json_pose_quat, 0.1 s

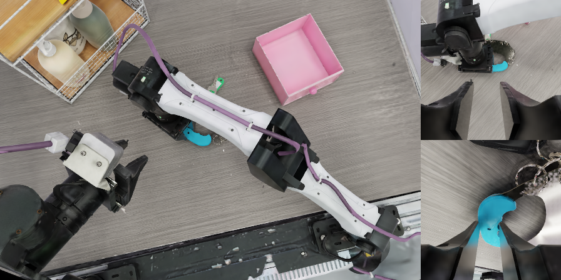R 313 32 16, -6 -2 -100, 65 -76 -2, 28. L 237 116 271, 63 -67 -40, -73 -68 0, 33. Camera 141 5 764, 18 -4 -98, -22 -98 0
{"right": {"position": [0.313, 0.032, 0.016], "rotation": [0.001, 0.937, 0.349, -0.031], "gripper": 0.028}, "left": {"position": [0.237, 0.116, 0.271], "rotation": [0.219, 0.767, -0.332, 0.503], "gripper": 0.033}}

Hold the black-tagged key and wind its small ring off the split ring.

{"right": {"position": [0.318, 0.014, 0.081], "rotation": [-0.005, 0.896, 0.444, 0.009], "gripper": 0.000}, "left": {"rotation": [0.220, 0.767, -0.332, 0.503]}}
